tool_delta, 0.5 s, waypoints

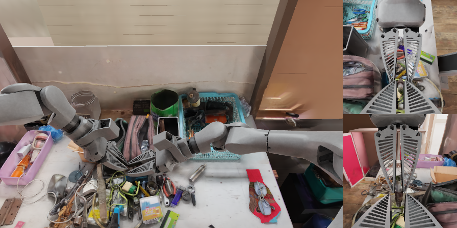R -150 686 445, -89 46 -6, -6 1 100, 26. L -172 663 445, 45 89 3, 7 0 -100, 13. Camera 883, 0 68 73, 100 0 0

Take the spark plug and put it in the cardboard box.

R499501488500500500503 L499499489500499500488
